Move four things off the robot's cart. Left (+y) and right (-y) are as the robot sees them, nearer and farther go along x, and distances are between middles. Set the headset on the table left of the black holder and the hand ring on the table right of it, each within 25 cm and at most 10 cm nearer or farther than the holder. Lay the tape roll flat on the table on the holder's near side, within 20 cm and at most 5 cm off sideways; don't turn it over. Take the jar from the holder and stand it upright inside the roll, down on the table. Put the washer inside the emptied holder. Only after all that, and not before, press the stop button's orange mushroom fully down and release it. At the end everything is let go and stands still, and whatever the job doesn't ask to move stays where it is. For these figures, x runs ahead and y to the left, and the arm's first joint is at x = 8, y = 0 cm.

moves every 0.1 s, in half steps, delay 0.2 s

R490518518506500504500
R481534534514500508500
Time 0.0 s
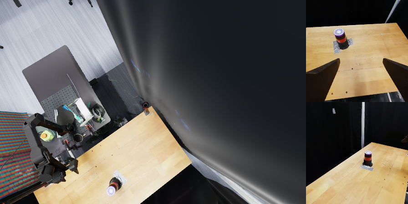C579 R367750174535568436413499451086

R469556559522500512496
R460570575528500513500
R456578583530500515494
R456580585530500515500
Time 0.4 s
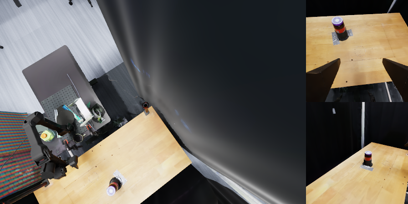C579 R361760185529579446413498450079

R456578585530498515500
R456578585530498517500
R456578585530500517500
R454578585530500517500
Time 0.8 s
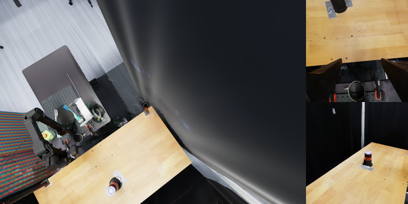C579 R351775202520591464413500450078

R454578585530500515493
R456576585530498515493
R460568577528498515500
R464562569524498513500
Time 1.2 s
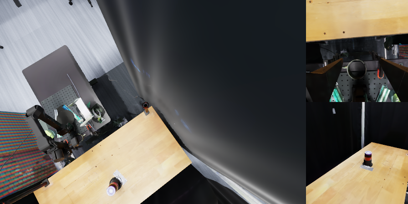C579 R342790219509598484414500449068

R473546549516498510500
R483530534512498508500
R492512516506500504500
R498504504
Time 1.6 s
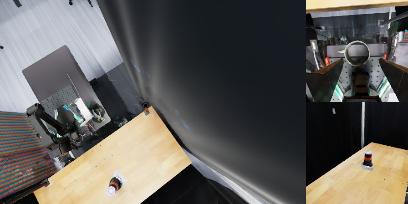C579 R336800230501600498415500448072

hold
hold
hold
hold
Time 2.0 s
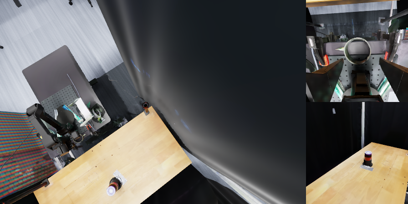C579 R336800230501600499415500448072

R486518488506500504478
R473534477510500510478
R467550473514498512473
R467560475516498510491
R478556486510500506487
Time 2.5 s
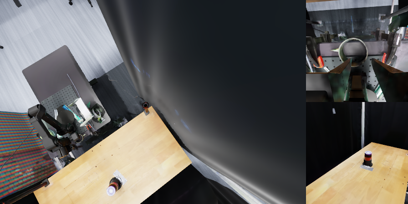C579 R332806227496600505414499449042

R488550496504498502507
R496540500
R494536506
R498518502500500500470
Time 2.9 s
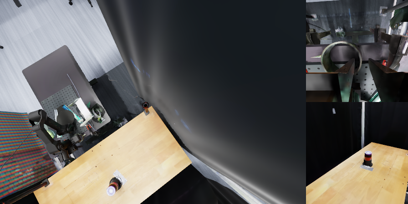C579 R329815225494599510415500448028

R500506500500500500470
R500500500500500500484
hold
hold
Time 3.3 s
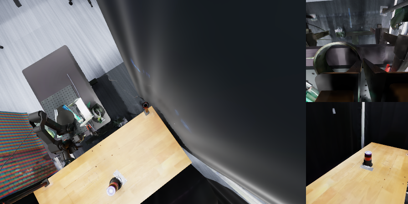C579 R329819226494599510415500448002

hold
R502478498
R502456496
R506438492500498500498
R508430486500496500498
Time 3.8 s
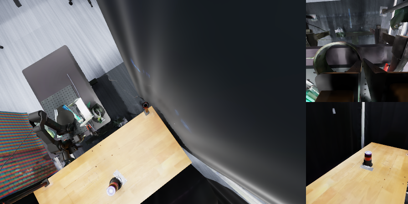C579 R329815225494599510415500448002

R508442486
R506456492500498500498
R504478496
R502492498
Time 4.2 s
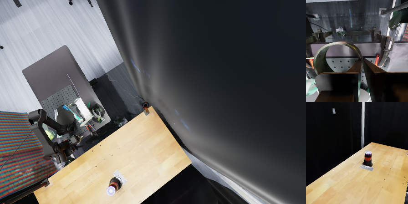C579 R330804223494599510416500446002

hold
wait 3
R522500480498490500498
R543498461494482498498
R573494432490478494498
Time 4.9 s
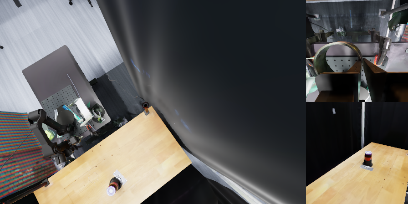C579 R332803222493599510417500444002

R590492416488480492498
R600492410488484490498
R600494410488488490498
R600492410490494488498
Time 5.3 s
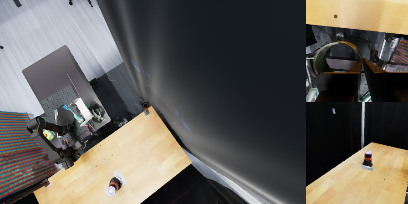C579 R348802207496600502426498433002

R600492410490496488498
R598492410490498490498
R598492410490498490498
R596498412490500488498
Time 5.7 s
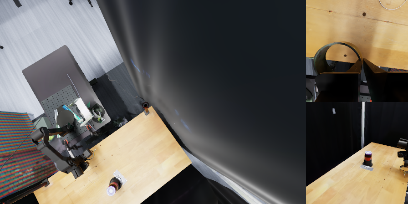C579 R368801189503600495428499430002

R592504416492500490498
R580522426494500492498
R571538432496500494498
R555556449
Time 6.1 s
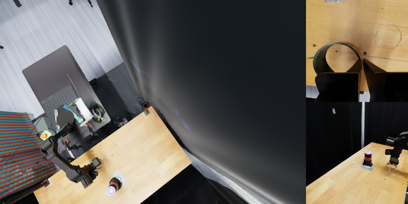C579 R386803172509599489428499430002

R541562457
R522552478
R510540490
R504520500500500498522
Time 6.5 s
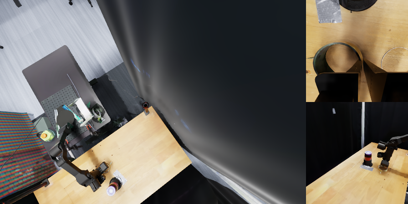C579 R394816164510599489428499430002

R502506500500500500522
R500506502500498500517
hold
hold
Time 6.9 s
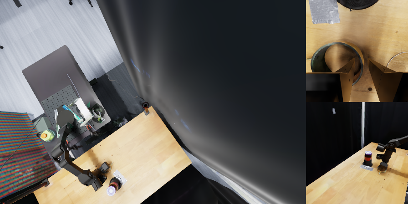C579 R395818164511599489428500430025

hold
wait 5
R500472498
R500448500
R520418482482502484518
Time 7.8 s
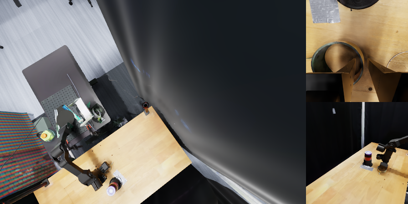C579 R395818164511599489428500430023

R535406469465504471518
R551408455453504459530
R561412451449504453518
R555422453451504455527
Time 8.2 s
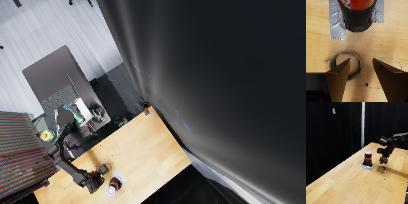C579 R399802159524593474428499431048

R549428459457504459512
R535446471469504469515
R524462479480502478500
R510482490490502490505
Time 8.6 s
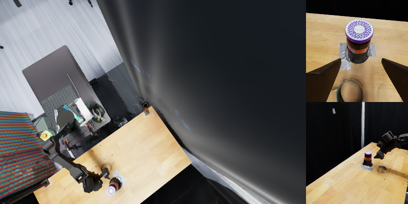C579 R411786150549567444425500434081

R504494498
hold
hold
hold
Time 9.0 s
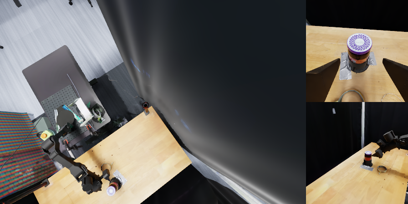C579 R412784148551563441424500434086

hold
R514514484
R529526469
R541538455
R545542451
R537536459
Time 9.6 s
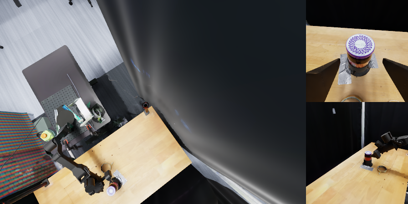C579 R416788144551563441424500435086

R525528471
R512512486500498500460
R506504496500498500460
R502500500500498500460
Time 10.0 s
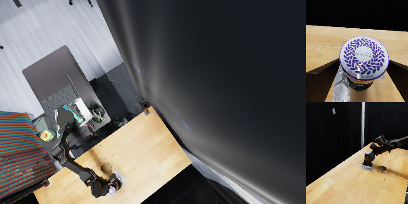C579 R422795138551563441424500434078

R498500500500500500460
R498500498500500500460
R500500498500500500460
hold
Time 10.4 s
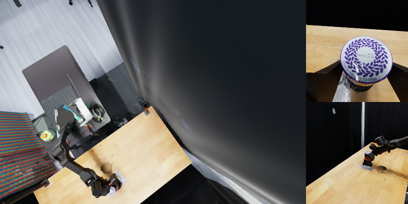C579 R423795138551563442425500434067

hold
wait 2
R502486498
R502474496
R502454498
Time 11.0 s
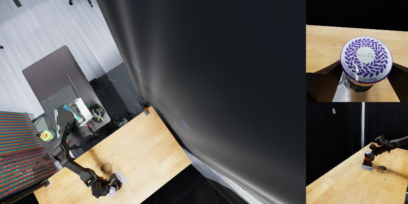C579 R423795137551564442425500434067

R500436498
R500424498
R498426500
R496426508
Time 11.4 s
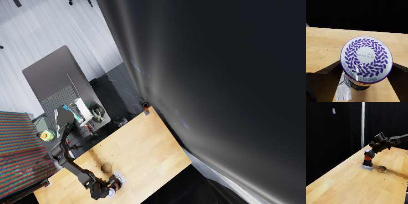C579 R423786137551564443425500434067

R492422514
R475448549494498494490
R460482583490496490490
R454506595490494490490
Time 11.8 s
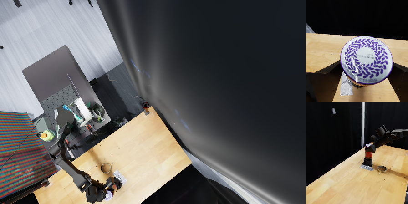C579 R420774141551563442425500434067

R456504593490492492490
R466498571492494494490
R475496551494496494490
R489494524
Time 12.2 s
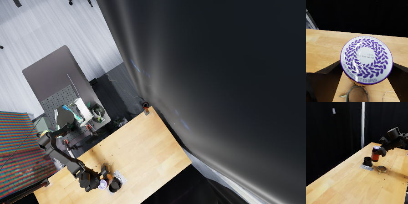C579 R412776158557557441428500431067

R496490508
R500492500
R502492500
R502492500
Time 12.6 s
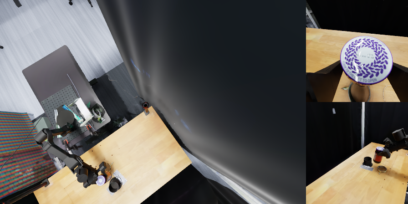C579 R410776161558556441428500430067

R502492502
R502492500
hold
hold
hold
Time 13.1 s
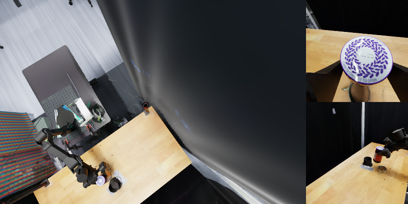C579 R410775161558555440428500430067

hold
R488518514494500494490
R477536529490500490490
R469552537486500486490
R469556539486500486490
R471548533490500490490
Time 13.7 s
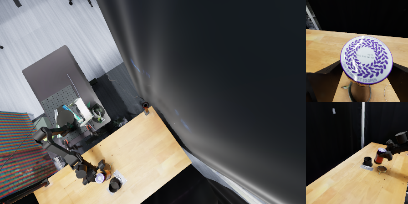C579 R407780166561548438429500430067

R475542525
R480532520
R482524518
R484520516502500502490
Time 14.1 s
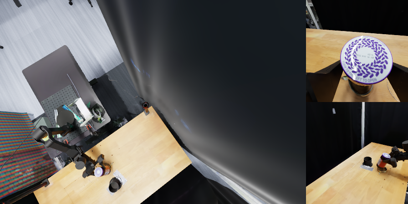C579 R402789172564542436429500430067

R484514514504500504490
R496510502510500510490
R508510492514500516490
R514510484516500518490
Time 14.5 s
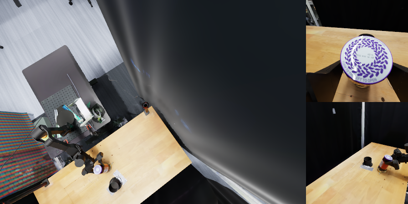C579 R399791174562546437429500430067

R516512484518500518490
R514514486516500516490
R510516490512500512490
R504524494508500508490
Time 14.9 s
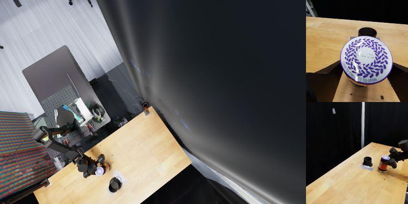C579 R402793172557558442429500430067

R504526494
R502520498
R500508500
R498504502
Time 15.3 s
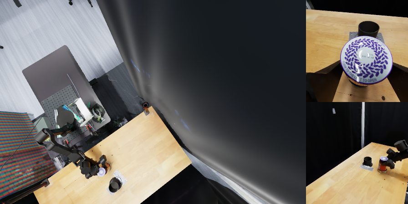C579 R403796170554563445429500430067

R498504502
R498506502
R498504502
R498504502
R498504502
R498504502
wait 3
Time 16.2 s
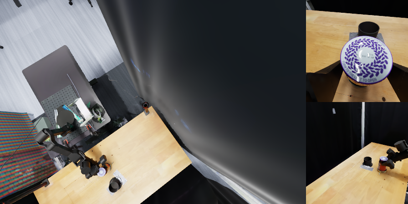C579 R403796170555563445429500430067

R500502500500500500519
R500502500500500502519
R500500500500500502519
hold
hold
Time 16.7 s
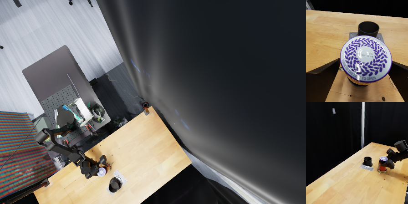C579 R403797170554563445429500430086

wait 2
R482484516
R467466533
R447452547502500502500
R435448551502502504500
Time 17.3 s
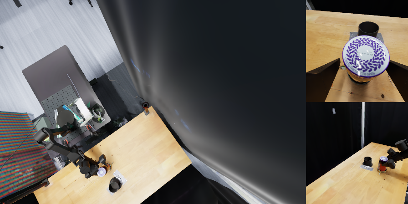C579 R400793173554563445429500430085

R405474544508504516493
R383502535513508528493
R367520529519512534491
R367522529521514534500
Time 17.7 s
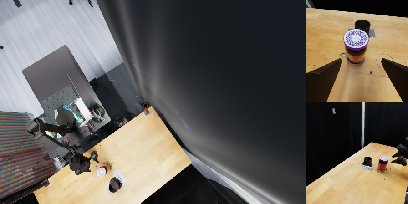C579 R386786181548569446427497432078

R365520527523518532489
R365520527525520529500
R365520527529526525489
R365518527528528521500
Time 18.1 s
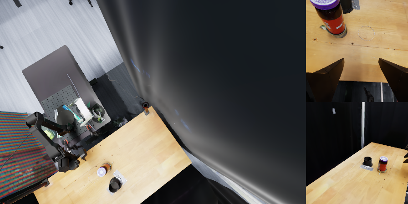C579 R359790186526585454422490438064

R365518529532534517489
R365518527534538513500
R367516529536542507489
R367516529536544503500
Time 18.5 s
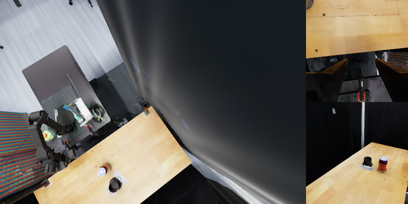C579 R328794192503596473410490457047

R375530529530544499491
R383542529526542495500
R409564528516536496500
R429576524508530498500
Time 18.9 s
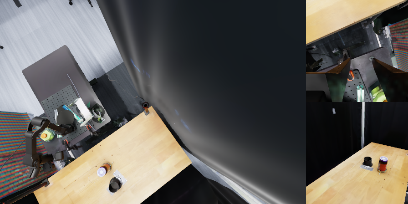C579 R302800198498600495401497485036

R456566515502522498500
R470548511500514500500
R486524504500506500500
R496508502
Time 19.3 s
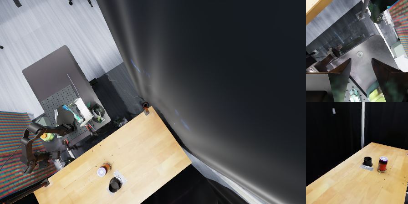C579 R292812202499600498400499501040

hold
hold
hold
hold
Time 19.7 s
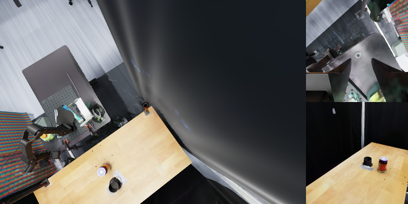C579 R292813202499600499400499502040

R504522502500498500495
R510544508500498500495
R510548506500498500495
R504538502500498500495
R500522500500500500495
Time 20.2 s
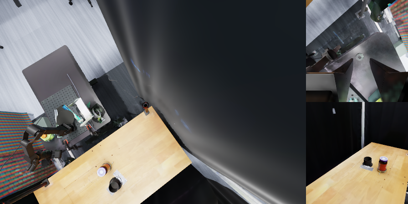C579 R293820203499600499400499501035

R500512500
R500508500
R500506500
R502506502500500500495
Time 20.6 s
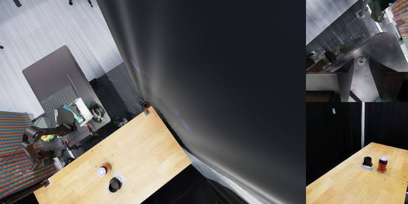C579 R293822203499600498400499501029

R502506502502500500495
R502504504502500500495
R500500500500500500495
R500500500500500500495
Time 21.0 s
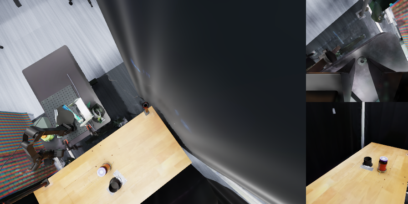C579 R293822203499600498400499500024

R498502496500500502495
R500502500500500500495
R500500500500500500495
R500500500500500500495
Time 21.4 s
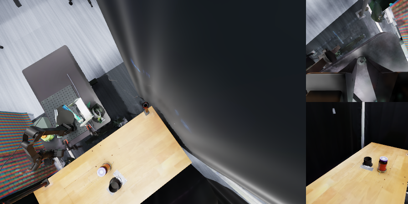C579 R293822203499600499400499500018

R500500498500500500507
hold
R498504500
R498506502
R500504500
R502506502
R502480502
R502456504
R504424510500514498500
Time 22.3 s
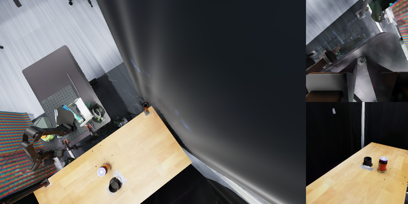C579 R293822203499600498400499500017

R508406516500526498500
R517400526498546498500
R523402536498562498500
R523416536496562498500
